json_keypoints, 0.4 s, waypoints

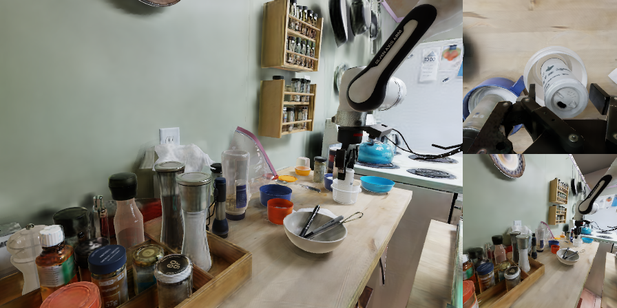R 381 -111 92, 0 0 -100, 2 100 0, 68. Camera 123 733 334, 67 -72 -21, -73 -68 1
{"arm": {"points": [381.0, -110.6, 211.6, 380.5, -154.5, 91.6, 382.2, -66.6, 91.6]}}

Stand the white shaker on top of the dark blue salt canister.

{"arm": {"points": [382.5, -112.2, 207.6, 382.3, -154.5, 87.6, 381.9, -70.3, 87.5]}}
